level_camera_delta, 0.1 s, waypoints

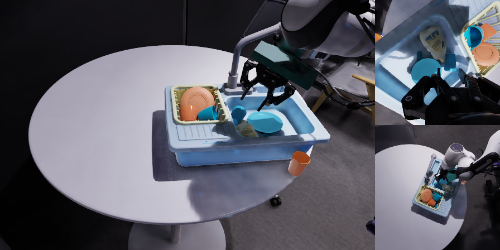R 184 388 556, -30 95 10, -82 -31 49, 49. Camera 502, 2 65 76, 100 -3 0

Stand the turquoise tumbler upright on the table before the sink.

R492506509500500502501
